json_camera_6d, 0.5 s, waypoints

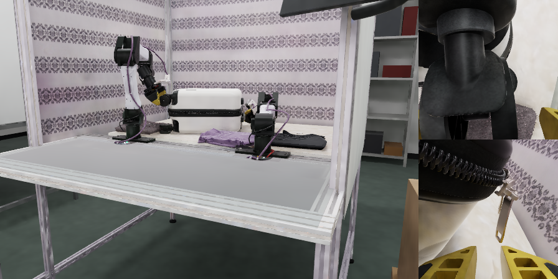R 202 -137 1964, -75 -5 66, 52 -66 54, 17. L -241 -187 1711, 48 87 9, -22 22 -95, 80. Camera 312, 0 -98 -20
{"right": {"position": [0.202, -0.137, 1.964], "rotation": [-0.411, -0.748, -0.522, 0.518, -0.662, 0.541], "gripper": 0.017}, "left": {"position": [-0.241, -0.187, 1.711], "rotation": [0.849, -0.439, -0.296, -0.218, 0.220, -0.951], "gripper": 0.080}}

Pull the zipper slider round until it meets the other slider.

{"right": {"position": [0.217, -0.152, 1.941], "rotation": [-0.416, -0.721, -0.555, 0.509, -0.690, 0.515], "gripper": 0.018}, "left": {"position": [-0.264, -0.197, 1.714], "rotation": [0.850, -0.520, -0.091, 0.011, 0.190, -0.982], "gripper": 0.080}}
